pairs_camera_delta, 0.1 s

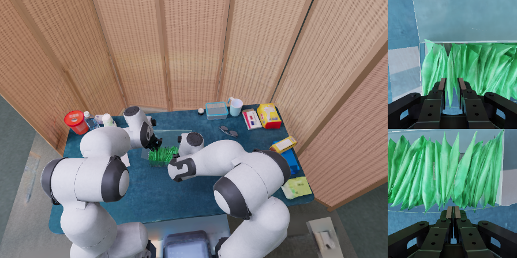R -61 169 1234, -20 39 90, 98 6 19, 1. L -214 106 1240, 16 56 81, 99 -11 -12, 14. Camera 1228, 2 -57 -82

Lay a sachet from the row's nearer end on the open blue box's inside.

R: position x=+1 y=+6 z=+3 rotation rx=-0.7 ry=+0.2 rz=-0.3 grip=-1 | L: position x=+0 y=+7 z=+12 rotation rx=+0.2 ry=-0.1 rz=+0.0 grip=+2
